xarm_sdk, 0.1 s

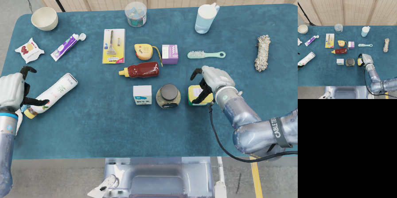R 388 -128 128, -8 70 -71, 99 -1 -11, 81, tips -32 81 124, -44 149 130, -41 81 83, -51 85 62, -65 76 51. L 381 381 175, 44 -27 -86, 87 38 32, 92, tips -17 71 137, -11 153 144, 11 77 95, 23 85 78, 40 86 69. Camera 150 0 715, 33 4 -94, 1 -100 -4
right.set_servo_cartesian([387.9, -128.3, 128.3, -170.9, -44.3, 83.2])
right.set_gripper_position(674)
right.move_thumb(-31.7, 81.1, 124.0)
right.move_index(-43.6, 149.3, 129.9)
right.move_middle(-41.4, 81.3, 83.0)
right.move_ring(-51.5, 84.7, 62.1)
right.move_little(-65.2, 75.9, 50.8)
left.set_servo_cartesian([381.0, 381.3, 174.6, 159.6, 23.5, 105.4])
left.set_gripper_position(807)
left.move_thumb(-17.5, 71.1, 137.1)
left.move_index(-10.7, 152.7, 144.2)
left.move_middle(10.6, 76.7, 95.3)
left.move_ring(23.4, 84.6, 77.6)
left.move_little(39.6, 86.2, 68.6)

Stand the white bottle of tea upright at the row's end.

right.set_servo_cartesian([379.5, -196.2, 142.3, -172.1, -44.3, 87.1])
right.set_gripper_position(783)
right.move_thumb(-32.3, 78.8, 125.3)
right.move_index(-43.4, 151.9, 129.5)
left.set_servo_cartesian([397.7, 396.4, 139.5, 167.1, 18.9, 115.1])
left.set_gripper_position(847)
left.move_thumb(-17.4, 71.4, 136.9)
left.move_index(-10.6, 152.4, 144.3)
